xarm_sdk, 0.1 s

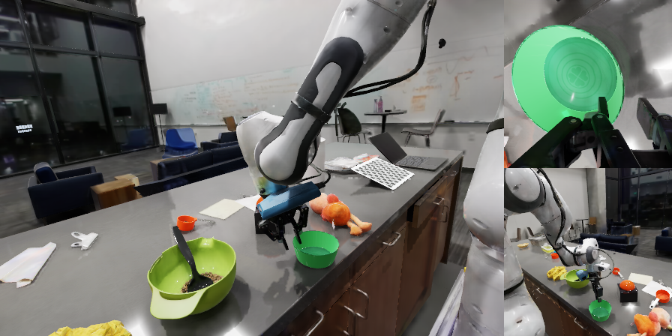R 393 29 52, -12 -24 -96, 47 84 -27, 34. Camera 10 467 413, 74 -62 -25, -65 -76 -7
arm.set_servo_cartesian([393.1, 29.2, 51.5, -164.5, 0.4, 151.2])
arm.set_gripper_position(332)

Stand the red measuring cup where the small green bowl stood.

arm.set_servo_cartesian([411.0, 13.8, 134.6, -166.0, -0.2, 152.6])
arm.set_gripper_position(407)
